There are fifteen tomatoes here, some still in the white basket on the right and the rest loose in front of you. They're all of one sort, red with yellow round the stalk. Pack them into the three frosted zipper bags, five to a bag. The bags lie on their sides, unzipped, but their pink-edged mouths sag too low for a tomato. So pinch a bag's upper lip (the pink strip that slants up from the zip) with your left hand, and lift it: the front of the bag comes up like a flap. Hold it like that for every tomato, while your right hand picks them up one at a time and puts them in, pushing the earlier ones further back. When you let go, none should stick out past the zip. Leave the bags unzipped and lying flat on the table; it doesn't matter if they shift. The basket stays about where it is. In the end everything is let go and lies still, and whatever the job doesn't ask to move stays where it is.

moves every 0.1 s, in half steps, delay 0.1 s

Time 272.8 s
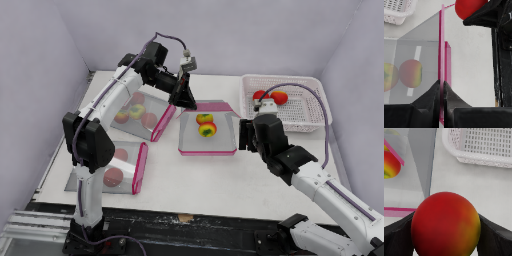C555 R544666356498555584600499502066 L498648374590542484498467406004

R461530476512516503490
R460532482512518503490
R445542478512516501490
R456540483508512499490
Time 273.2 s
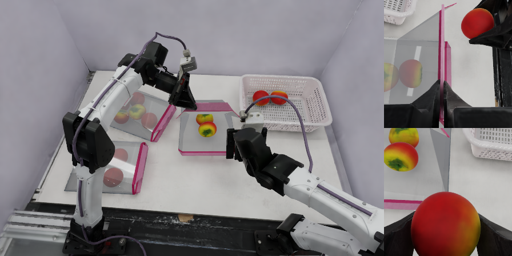C555 R534669351498551586600500503066 L498648374590542484498467406004

R461542492510516501490
R458542501512516501490
R444550502514514500490
R456542499512510501490
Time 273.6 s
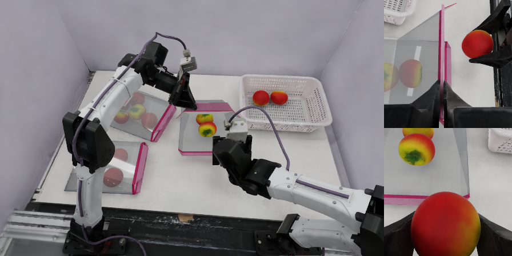C555 R522675348499549587600499502066 L498648374590542484498467406004

R473530529519512504490
R482522556527514505490
R489524560527512503490
R500530568528508499490
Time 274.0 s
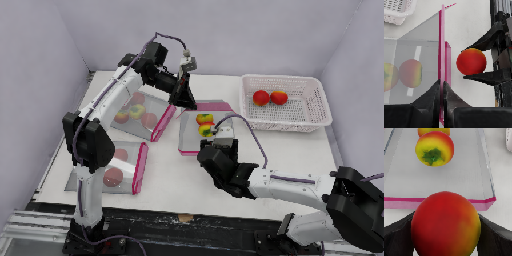C555 R513681351499544590600500501066 L498648374590542484498467406004

R513518579530508499490
R517508593534506500490
R515508597534504498490
R512506589534500498490
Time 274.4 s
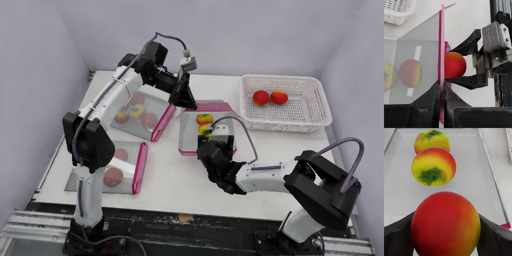C555 R513685361502535594600500498066 L498648374590542484498467406004

R507500578532498500490
R501492562528496501490
R498484553525496503490
R495480547523496503490
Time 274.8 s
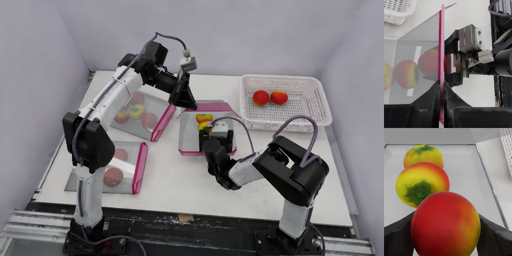C555 R515690374505523597600497496066 L498648374590541484498467406004

R497480541519496504490
R496484537515496504490
R499486530510496503490
R499488524508496501490
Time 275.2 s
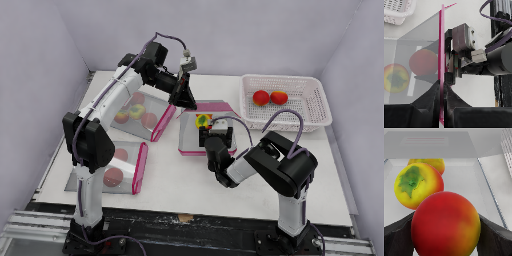C555 R515689379504517598600499496066 L498648374590541484498467406004

R500492518506496501490
R499496512
R501496506
R500496502
